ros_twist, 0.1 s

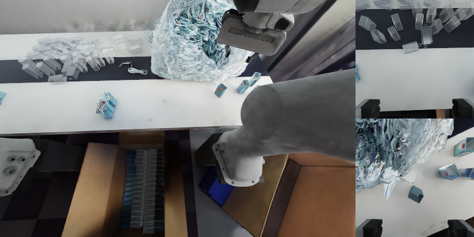R 314 -475 226, -6 4 -100, -43 -90 -1, 69. L 327 467 326, 0 -1 -100, -2 -100 1, 78. Camera -76 -224 523, 41 -1 -91, -4 -100 0

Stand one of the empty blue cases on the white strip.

right_twist: {linear: {x: -0.013, y: -0.005, z: -0.125}, angular: {x: 0.06, y: 0.07, z: -0.62}}
right_gripper: {position: 0.072}
left_twist: {linear: {x: 0.000, y: 0.000, z: 0.000}, angular: {x: 0.00, y: 0.00, z: 0.00}}
left_gripper: {position: 0.078}
